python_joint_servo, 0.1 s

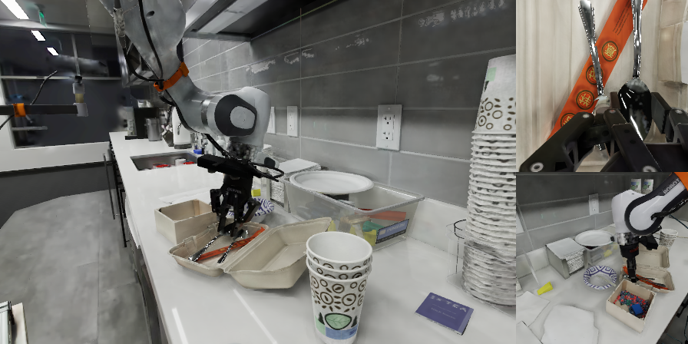R joints -3 23 8 -116 0 123 -17, 520 58 33, -28 4 -96, -35 93 14, 35. Camera 138 -513 337, 63 74 -23, 76 -65 -3
arm.servo_j([-0.055, 0.400, 0.146, -2.027, -0.002, 2.153, -0.290])
arm.gripper.move(0.035)

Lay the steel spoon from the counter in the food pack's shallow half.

arm.servo_j([-0.055, 0.398, 0.145, -2.030, -0.005, 2.157, -0.289])
arm.gripper.move(0.005)
